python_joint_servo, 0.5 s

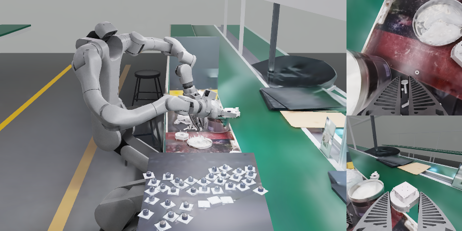R joints -53 -31 -45 -104 36 -33 17, 591 164 155, 45 82 -35, 89 -46 4, 74. L joints 27 77 70 -134 -101 72 38, 422 252 22, 32 -2 -95, -70 -68 -22, 17. Camera 963 -1665 818, -32 88 -34, 94 35 0
right.servo_j([-0.921, -0.537, -0.792, -1.821, 0.625, -0.570, 0.303])
right.gripper.move(0.074)
left.servo_j([0.465, 1.340, 1.225, -2.338, -1.759, 1.252, 0.664])
left.gripper.move(0.017)

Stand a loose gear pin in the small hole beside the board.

right.gripper.move(0.048)
left.servo_j([0.417, 1.365, 1.203, -2.362, -1.851, 1.280, 0.693])
left.gripper.move(0.011)
